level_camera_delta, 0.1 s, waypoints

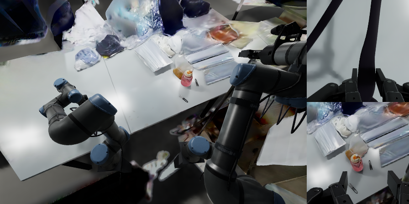R 429 421 509, -8 64 76, 99 14 -1, 60. L -540 937 528, 16 99 -1, -2 2 100, 29. Camera 1086, -1 85 52, 100 1 0

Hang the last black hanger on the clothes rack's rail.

R500500500500501499499 L571448510499488492471
